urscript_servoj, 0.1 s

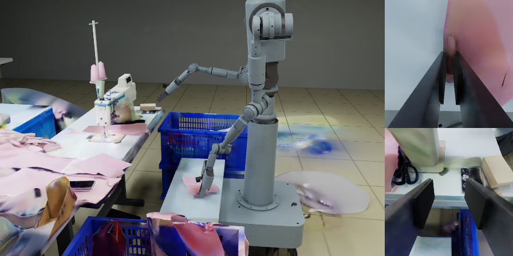R joints 114 -77 -87 -79 17 52 -8, 629 -405 437, 72 1 -69, 2 -100 0, 42. L joints -91 -105 126 -32 38 28 -77, 290 118 40, 23 -12 -97, 17 -97 17, 9. Base. Head 0 47. Camera 124 1910 1088, 11 -93 -34, -99 -12 0
servoj([1.9967, -1.3416, -1.5251, -1.3743, 0.2951, 0.9132, -0.1321]) # right
rq_move(133) # right
servoj([-1.5953, -1.8408, 2.1952, -0.5657, 0.6631, 0.4803, -1.3472]) # left
rq_move(230) # left
set_base([0.000, 0.000, 0.0000])
set_head([0.0003, 0.8164])

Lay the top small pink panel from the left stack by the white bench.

rq_move(136) # right
servoj([-1.5954, -1.8372, 2.1955, -0.5685, 0.6561, 0.4801, -1.3436]) # left
rq_move(139) # left
set_base([0.000, 0.000, 0.0001])
